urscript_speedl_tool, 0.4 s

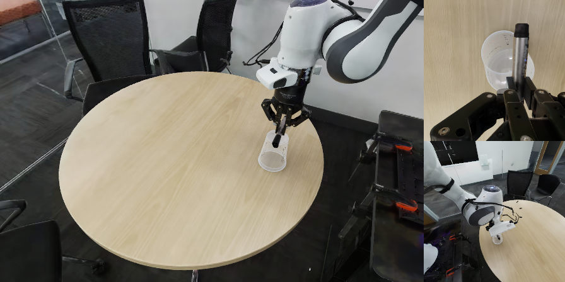R 197 508 554, 1 100 -1, 91 -2 -42, 16. Camera 658, -1 71 71, 100 1 0

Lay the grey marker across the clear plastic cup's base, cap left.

speedl(in_tool([0.000, 0.002, 0.025, 0.00, 0.00, 0.00]), a=5)
rq_move(255)
